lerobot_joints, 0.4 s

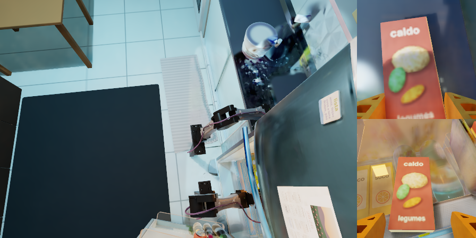R joints -2 64 27 5 9 5, 336 -230 33, 83 -19 -52, -22 -98 1, 59. L joints 5 105 86 -33 5 6, 488 214 70, 63 -4 -77, -6 -100 0, 48. Camera -166 -89 1248, 4 31 -95, 99 -11 0
{"right_j1.pos": -2.0, "right_j2.pos": 63.8, "right_j3.pos": 27.4, "right_j4.pos": 4.6, "right_j5.pos": 9.4, "right_j6.pos": 4.8, "right_grip.pos": 63, "left_j1.pos": 4.8, "left_j2.pos": 104.8, "left_j3.pos": 86.4, "left_j4.pos": -32.5, "left_j5.pos": 5.1, "left_j6.pos": 6.4, "left_grip.pos": 51}

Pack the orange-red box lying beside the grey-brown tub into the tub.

{"right_j1.pos": -1.5, "right_j2.pos": 64.4, "right_j3.pos": 28.7, "right_j4.pos": 5.9, "right_j5.pos": 9.9, "right_j6.pos": 5.2, "right_grip.pos": 64, "left_j1.pos": 4.9, "left_j2.pos": 104.7, "left_j3.pos": 86.0, "left_j4.pos": -32.6, "left_j5.pos": 5.2, "left_j6.pos": 6.3, "left_grip.pos": 40}
